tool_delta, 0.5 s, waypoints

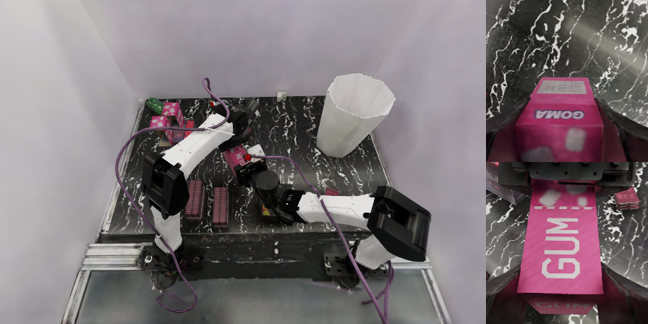R -16 668 390, -48 15 86, 87 0 49, 54. L -67 679 484, -30 81 50, 88 3 48, 54. Camera 850, -2 86 51, 100 2 0

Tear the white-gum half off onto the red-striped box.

R488504451499499499459 L537503514497502498459
